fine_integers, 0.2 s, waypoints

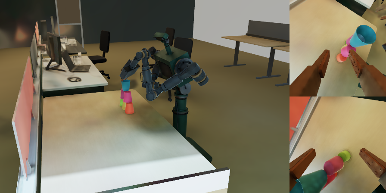R 462 -202 254, 61 -20 -76, -72 -54 -43, 71. L 540 64 302, 23 -60 -77, -85 -50 13, 30. Base. Head 12 49. Camera 1090 1967 882, -33 -88 -34, -94 35 0
46161,-20179,25434,-24409,14201,-10079,7135,54049,6439,30226,22846,-12333,7226,3033,0,0,0,2011,8498

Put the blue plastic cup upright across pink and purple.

done
